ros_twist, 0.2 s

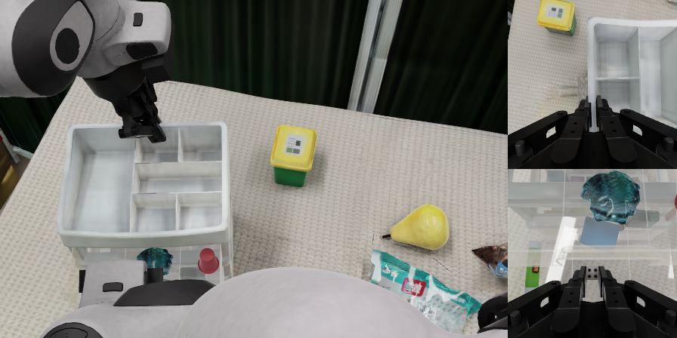R 243 206 91, 41 10 -91, 25 -97 0, 15. L 466 243 237, 7 -24 -97, -97 -25 -1, 5. Camera 10 -2 869, 55 13 -82, 22 -97 0

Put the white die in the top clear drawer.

right_twist: {linear: {x: 0.005, y: -0.009, z: 0.000}, angular: {x: 0.00, y: 0.00, z: -0.01}}
right_gripper: {position: 0.000}
left_twist: {linear: {x: 0.000, y: 0.000, z: 0.000}, angular: {x: 0.00, y: 0.00, z: 0.00}}
left_gripper: {position: 0.000}
